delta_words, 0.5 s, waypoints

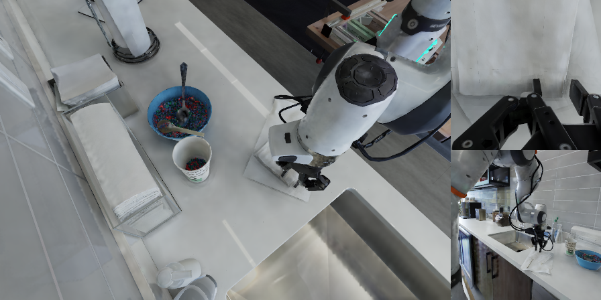R 165 544 192, -1 100 -1, 70 0 -71, 37. Camera 739, 0 90 45, 100 0 0

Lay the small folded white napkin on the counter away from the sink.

R right 4 down 22 near 3 tipaway 1 close 1
